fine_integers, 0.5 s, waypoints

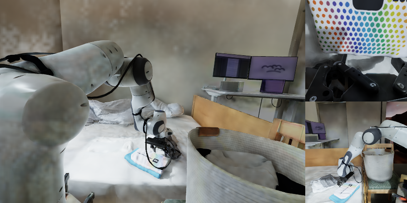R 683 26 13, 12 -2 -99, 0 100 -2, 89. Camera -73 -303 552, 86 48 -17, 49 -87 5
68314,2585,1323,-24,30188,-345,8860

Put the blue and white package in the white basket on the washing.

67814,2795,1547,-377,30324,79,8860
